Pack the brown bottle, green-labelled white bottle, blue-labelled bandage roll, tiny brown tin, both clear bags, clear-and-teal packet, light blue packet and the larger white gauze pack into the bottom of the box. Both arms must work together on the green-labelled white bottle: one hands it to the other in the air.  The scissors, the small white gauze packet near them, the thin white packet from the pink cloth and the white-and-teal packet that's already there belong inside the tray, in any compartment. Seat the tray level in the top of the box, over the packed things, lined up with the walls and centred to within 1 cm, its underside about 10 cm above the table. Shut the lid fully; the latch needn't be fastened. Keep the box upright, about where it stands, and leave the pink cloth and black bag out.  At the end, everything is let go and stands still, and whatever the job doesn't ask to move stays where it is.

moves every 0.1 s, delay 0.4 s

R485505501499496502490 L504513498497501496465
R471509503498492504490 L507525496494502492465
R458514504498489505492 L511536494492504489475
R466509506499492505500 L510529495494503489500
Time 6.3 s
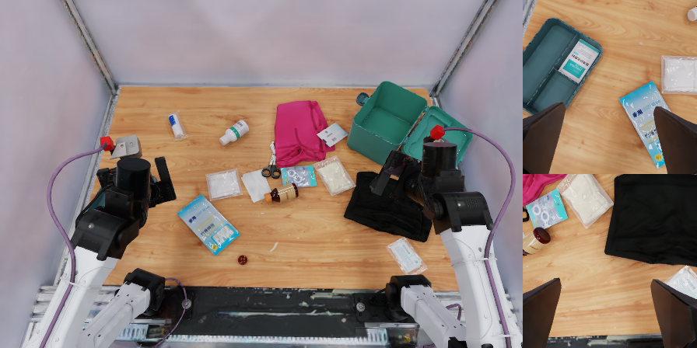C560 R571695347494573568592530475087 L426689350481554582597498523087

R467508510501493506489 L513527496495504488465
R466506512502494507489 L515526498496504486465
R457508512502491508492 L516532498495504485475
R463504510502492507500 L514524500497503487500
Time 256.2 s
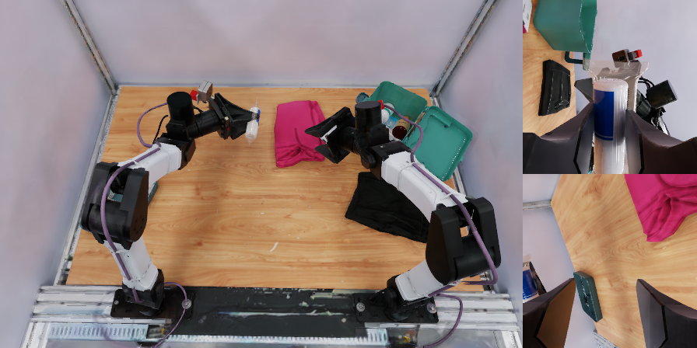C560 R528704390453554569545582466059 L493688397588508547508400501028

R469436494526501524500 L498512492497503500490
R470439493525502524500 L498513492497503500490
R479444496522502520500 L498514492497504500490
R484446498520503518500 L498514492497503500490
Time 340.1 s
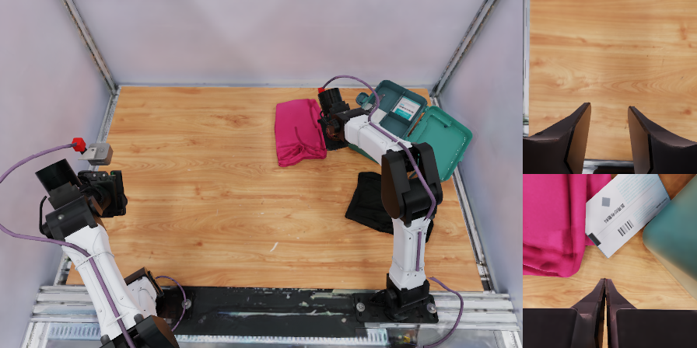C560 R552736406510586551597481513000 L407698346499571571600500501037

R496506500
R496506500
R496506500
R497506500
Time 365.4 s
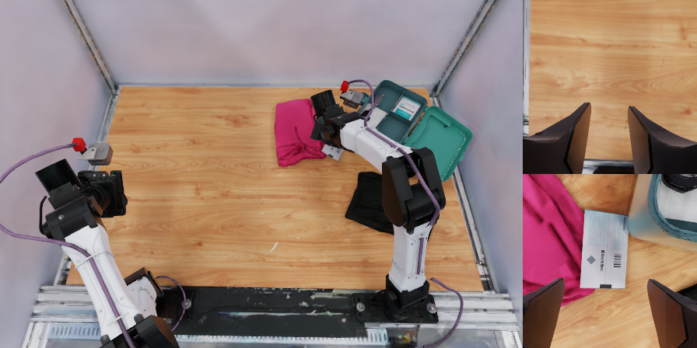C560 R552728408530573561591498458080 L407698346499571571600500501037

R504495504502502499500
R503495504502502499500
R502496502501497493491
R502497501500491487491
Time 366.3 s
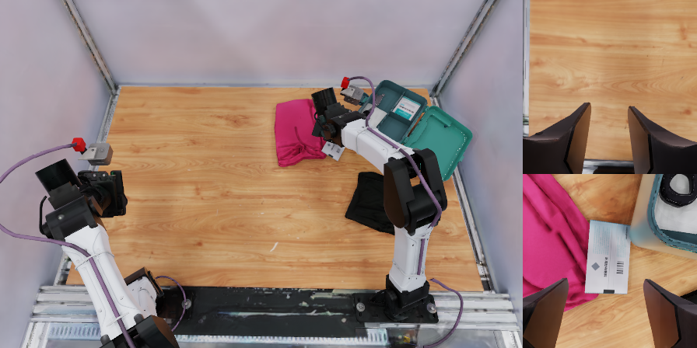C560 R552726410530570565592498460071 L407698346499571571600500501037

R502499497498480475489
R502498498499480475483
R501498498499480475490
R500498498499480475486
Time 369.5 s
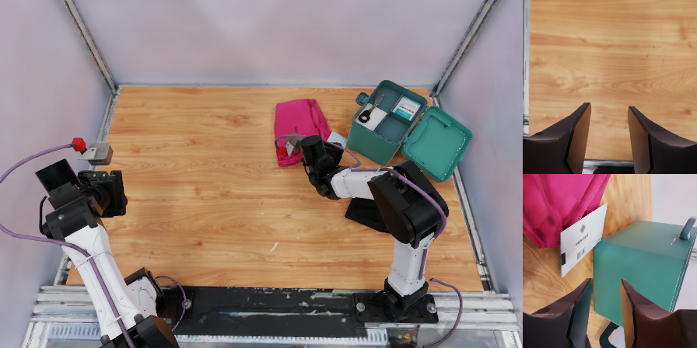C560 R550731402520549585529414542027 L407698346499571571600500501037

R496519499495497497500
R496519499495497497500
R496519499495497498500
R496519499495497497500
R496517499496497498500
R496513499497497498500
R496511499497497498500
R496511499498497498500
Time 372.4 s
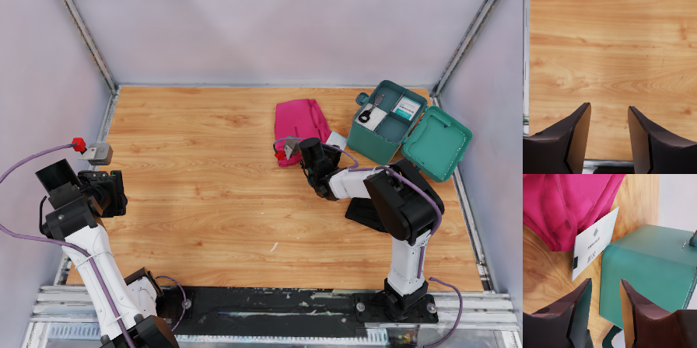C560 R549735401518551584526415546027 L407698346499571571600500501037

R498511499
R497522498
R497527498
R499526498
R500517501
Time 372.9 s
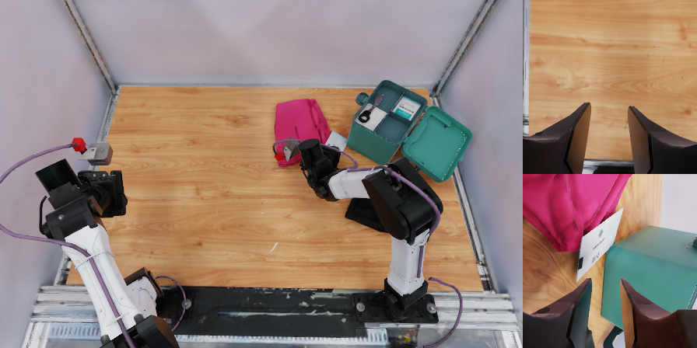C560 R549736401518551584526415546027 L407698346499571571600500501037

R499510504503500502500
R501513501
R502516499
R503515497
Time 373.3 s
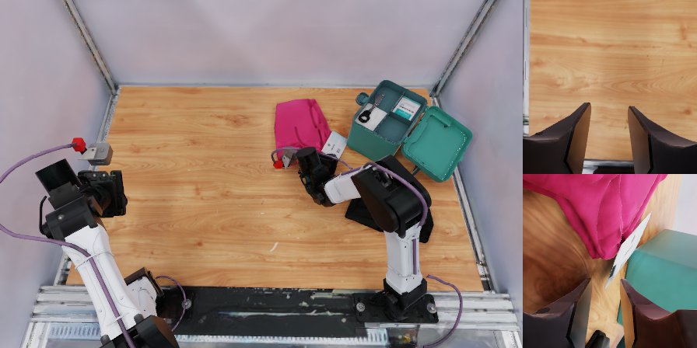C560 R548744401518552583524415548027 L407698346499571571600500501037

R504515496496501499500
R504515494495501499500
R504514494495500499500
R504512494495500499500
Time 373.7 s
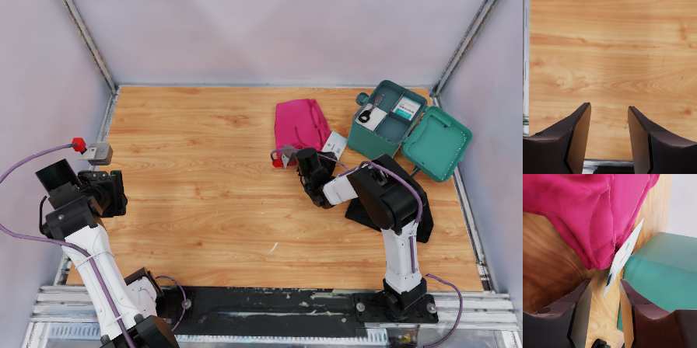C560 R548744402517548586525413543026 L407698346499571571600500501037

R504510494495500499500
R504508494495500499500
R504506494495500499500
R506506497495500499500
R508506500495501499500
R509506503495500499500
R508506505495500499500
R510505508495500499500
R511505510495500500500
R509505509495501500500
R506505506496501500500
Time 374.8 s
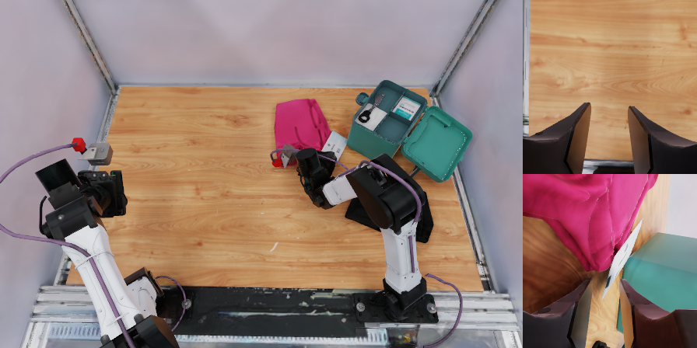C560 R548744403517548586525413543026 L407698346499571571600500501037

R504504504496501499500
R504502503496501499500
R504501503496501499474
R504501502496501499474
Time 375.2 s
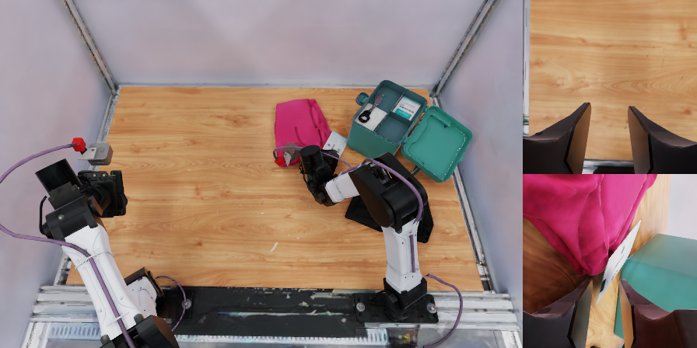C560 R549744405517549586525414544026 L407698346499571571600500501037

R504498503497501500484
R503496504
R503495504
R503494504
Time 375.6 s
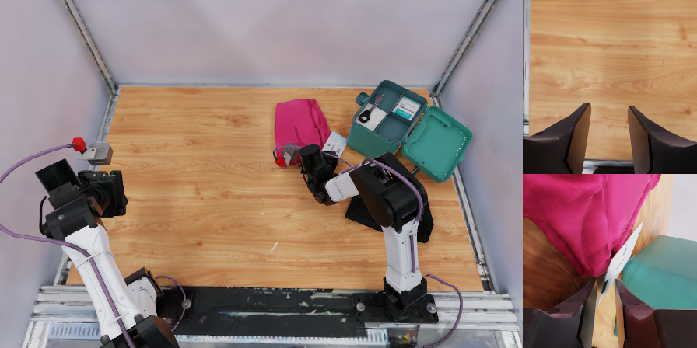C560 R549745404516550585524414545010 L407698346499571571600500501037

R503493504
R503492504
R503490504
R503489504
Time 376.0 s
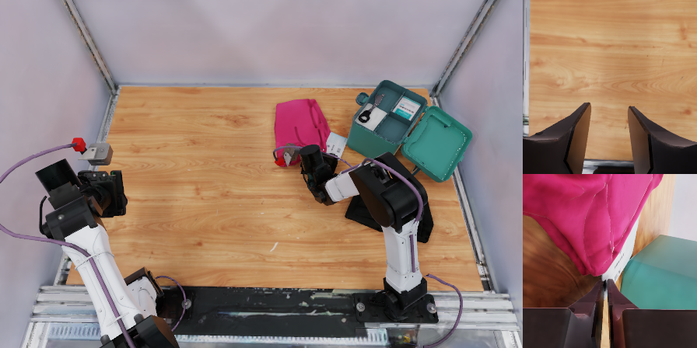C560 R549745404516550585524415546003 L407698346499571571600500501037

R503479503
R502470502
R501460500
R499451501
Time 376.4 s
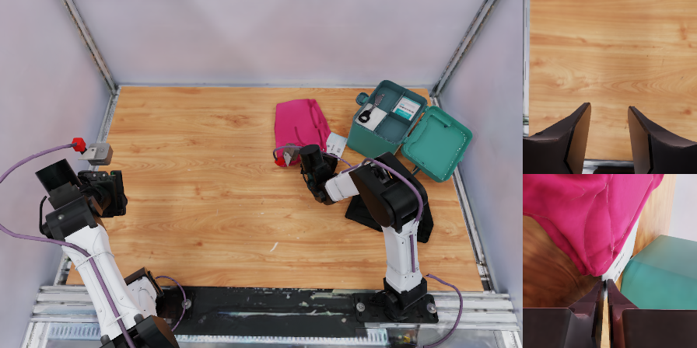C560 R549745404516551585524415546003 L407698346499571571600500501037

R497444502502502502498
R497442502503502503499
R496442500503502502499
R495443497502503502499
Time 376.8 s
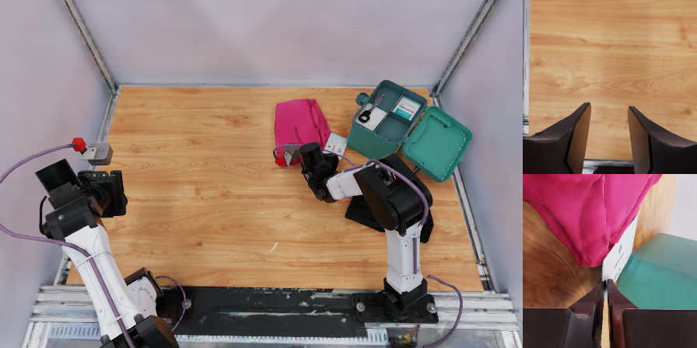C560 R550742403517553583522416550003 L407698346499571571600500501037

R497455497501503502499
R500466498502504502499
R504477498502504501499
R505483499502505501499
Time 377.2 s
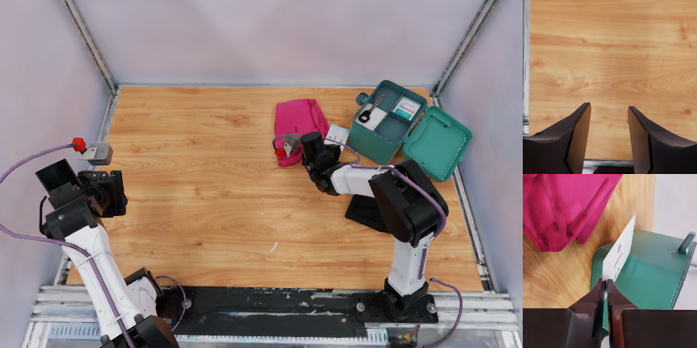C560 R548730403516553584522416549002 L407698346499571571600500501037

R505482500502504501499
R504481501503504502499
R503480502503504502499
R503480502504504502499
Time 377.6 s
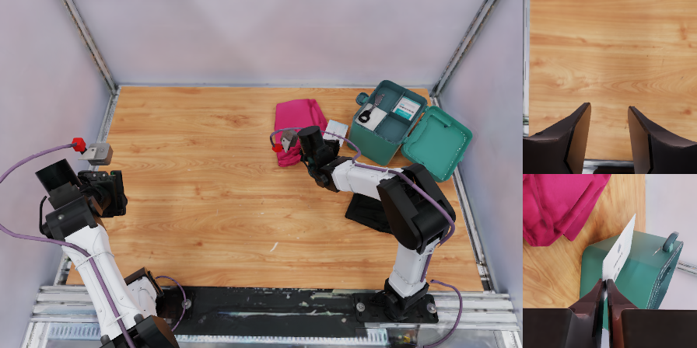C560 R547725403515553583522416550002 L407698346499571571600500501037

R503479502504504503499
R503479503504504503499
R503479503504504503499
R503479503504504503499
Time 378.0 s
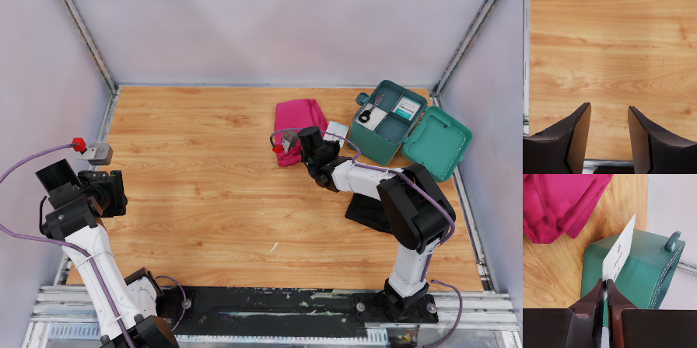C560 R547725402515554583521417551002 L407698346499571571600500501037

R503479503504504503499
R503479503504504503499
R503480503504504503499
R503482503504503502499
R503489502503503501499
R503496500
R502499500
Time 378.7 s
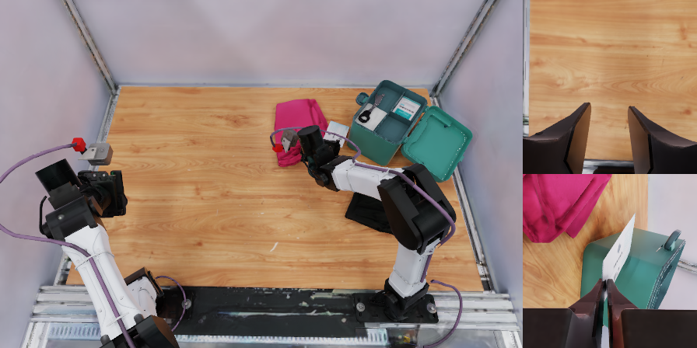C560 R547724402516554583523417550002 L407698346499571571600500501037

hold
hold
hold
hold
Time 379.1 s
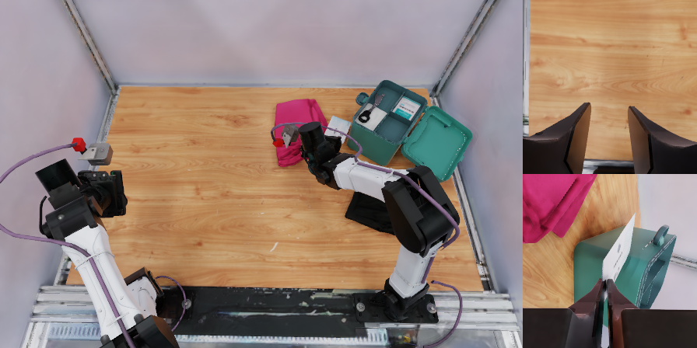C560 R548720403517552584525416547002 L407698346499571571600500501037

R497487503
R493474505
R498461507499504501499
R505455506497507502499
R521459507495510502499
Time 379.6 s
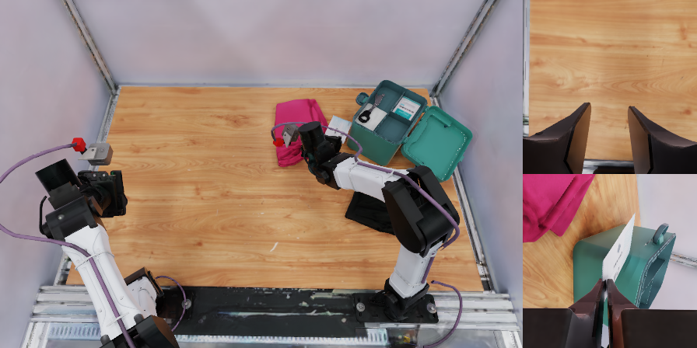C560 R548719403518552584525415547002 L407698346499571571600500501037

R535466508493512502499
R546483511492511501499
R551496514492510500499
R542508514492506500499
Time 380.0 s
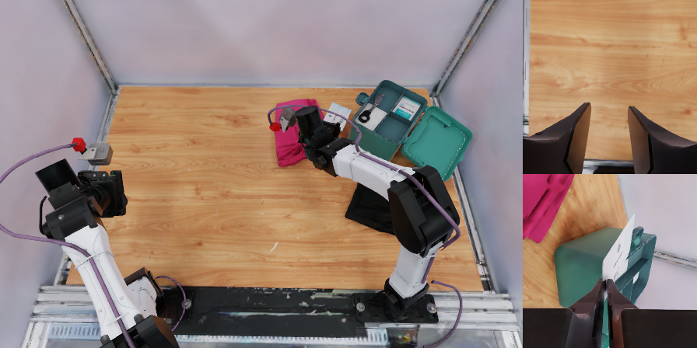C560 R545707407519551584529415544002 L407698346499571571600500501037

R535513518492503500499
R531515523492501501499
R529517525492500501499
R532519526492500500499
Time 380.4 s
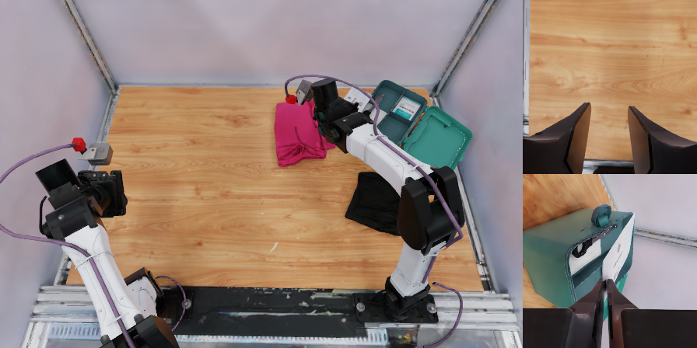C560 R559695412528552581537416540002 L407698346499571571600500501037

R530520525492499499499
R522520522492497499499
R518523520493496499499
R514525517493495499499
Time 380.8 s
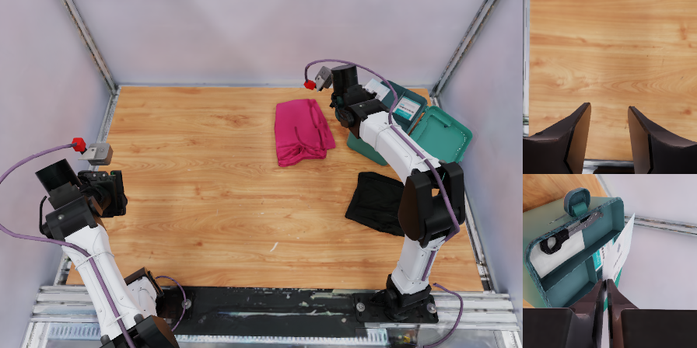C560 R570694417533554578542418539002 L407698346499571571600500501037

R512525516494495499499
R508522515495495499499
R507520514496496499499
R505518514497496500499
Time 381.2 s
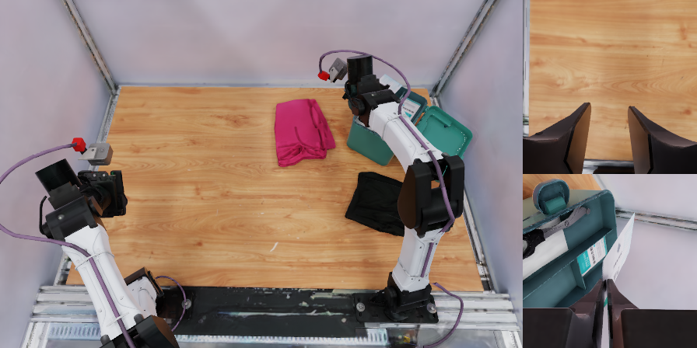C560 R579695423535556575544419540002 L407698346499571571600500501037

R505517514497496500499
R506518514498496500499
R506518514498496500499
R506518514498496500499
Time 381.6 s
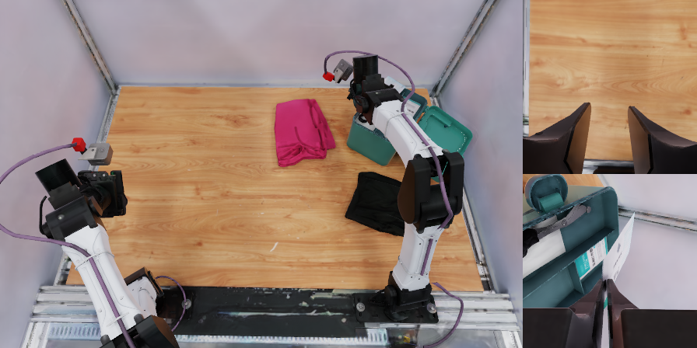C560 R582697425535557574543420542002 L407698346499571571600500501037

R504517514498495500499
R502515513498495500499
R500513512499496500499
R499512511499496500499
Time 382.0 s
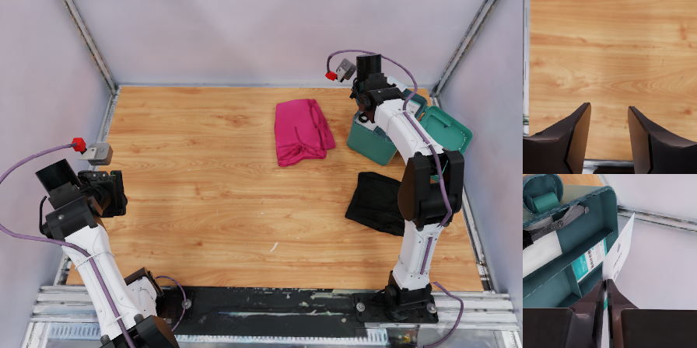C560 R585699426535558573544420542002 L407698346499571571600500501037

R498512510499496499499
R498513510499496499499
R498513510499496499499
R498513510499496500499
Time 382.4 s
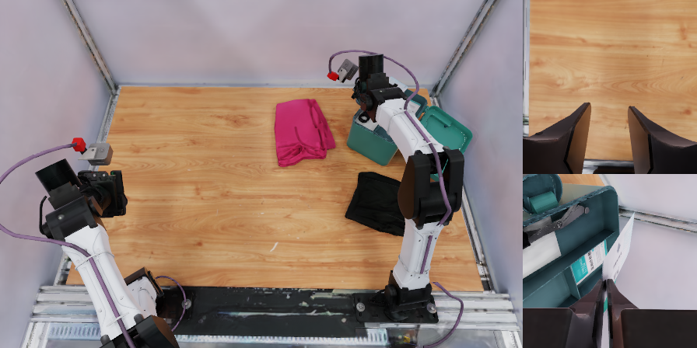C560 R586700427535559573544421543002 L407698346499571571600500501037

R498514510499496500499
R498514509499496500499
R498514509499496500499
R498514509498496500499
R498514509498496500499
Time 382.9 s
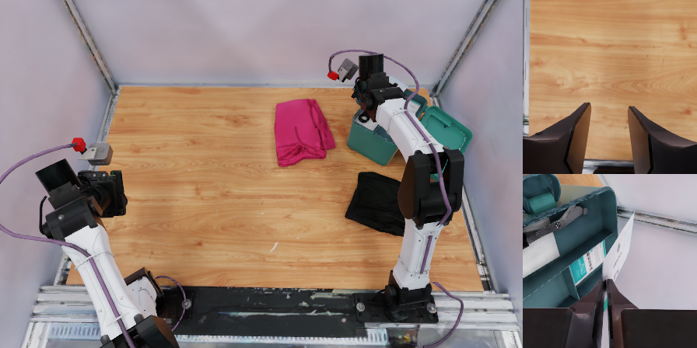C560 R586699427535558574543421543002 L407698346499571571600500501037

R498514509498496500499
R499515509498496500499
R499515509498496500499
R499515509498496500499
R499515508498496499499
R499515508498497499499
R499513507498497499499
R499510506
R499508506
R499508506
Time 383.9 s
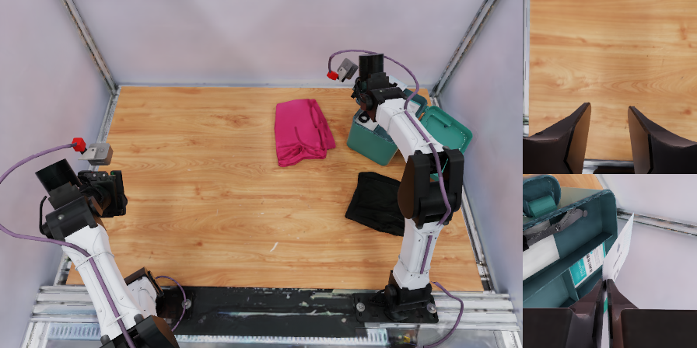C560 R585700428534558574543421543002 L407698346499571571600500501037

R499508506
R499508506
R499508506
R500507505
R500504503
hold
R501498501
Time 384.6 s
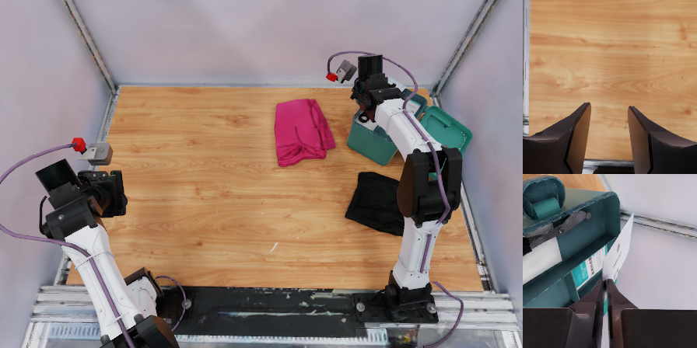C560 R585701429533559574542421544002 L407698346499571571600500501037

hold
hold
hold
R499510501
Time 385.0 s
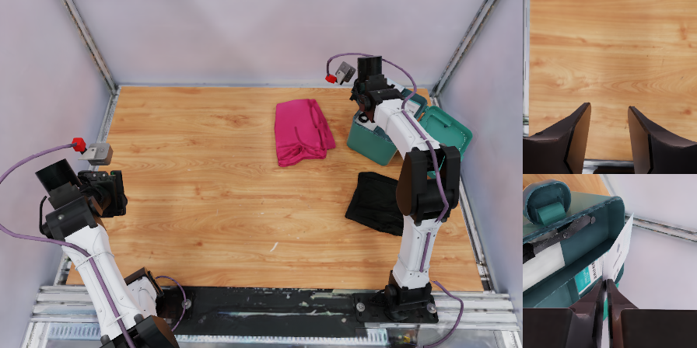C560 R585703429532559574541421545002 L407698346499571571600500501037

R498522501
R497531501
R498541498
R498541497
R498536496
R498527496
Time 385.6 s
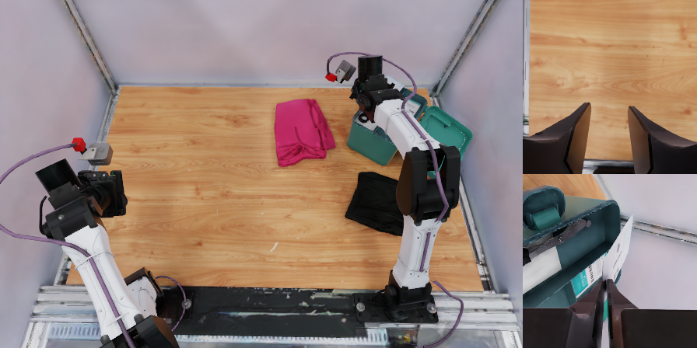C560 R585704431532557576542420543002 L407698346499571571600500501037

R498523496
R498518496
R498516495
R498513494
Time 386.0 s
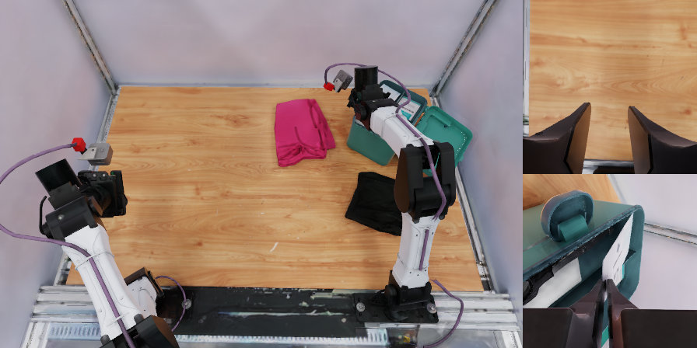C560 R585713431532558575541421544002 L407698346499571571600500501037

R499511493
R499510493497500500499
R498508493497500500499
R499509493497500500499
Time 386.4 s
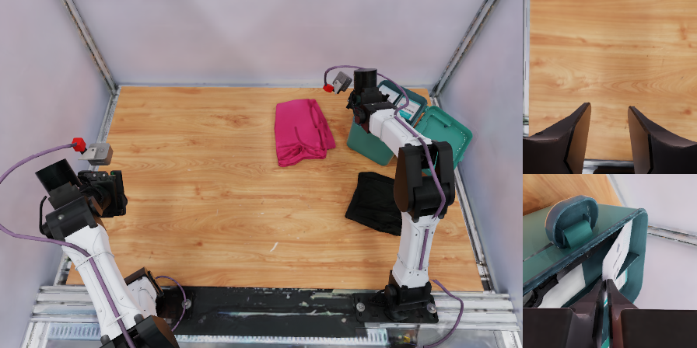C560 R585714432532557576542420543002 L407698346499571571600500501037

R499508493497500500499
R499508493497500500514
R499507494497500500511
R500506494497500500517
R500505494497500500508
R500505494497500500506
R500505494497500500500
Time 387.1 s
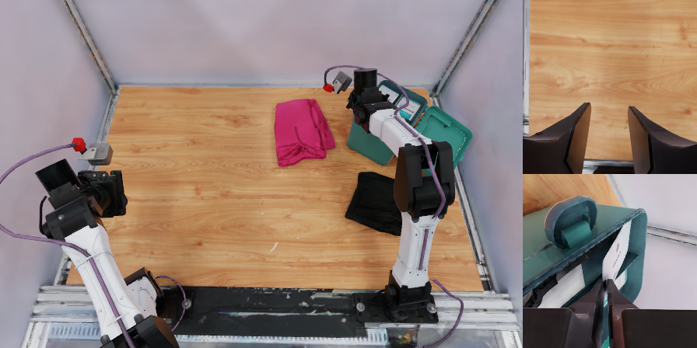C560 R585714432532557576542420543008 L407698346499571571600500501037

R498505491497500500500
R495504488497500500500
R493503485497500500500
R492503482497500500500
